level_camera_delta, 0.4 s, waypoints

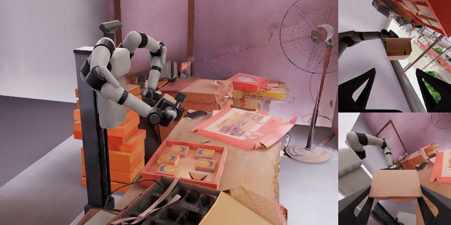R 4 567 1682, -2 -12 99, 85 51 8, 79. L -52 606 1829, 23 -13 -96, 86 50 14, 88. Camera 824, 0 34 94, 100 0 0

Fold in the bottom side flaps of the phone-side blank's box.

R494481482508505514497 L480495482483492512502
